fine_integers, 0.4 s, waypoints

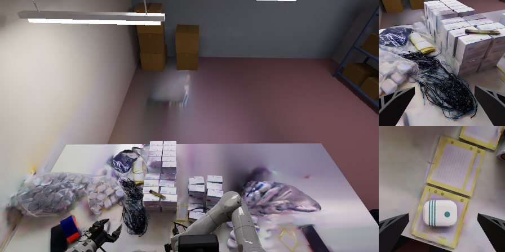R 187 76 76, 25 8 -96, 31 -95 0, 89. L 261 424 234, 76 -29 -58, -36 -93 0, 90. Camera -68 49 1320, 70 -4 -71, -3 -100 3
18685,7643,7566,-30361,-4831,-4121,8911,26068,42393,23431,26112,-4834,13407,8980

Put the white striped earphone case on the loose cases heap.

18777,8202,2589,-30399,-4686,-3997,8911,26068,42393,23431,26112,-4834,13407,8980
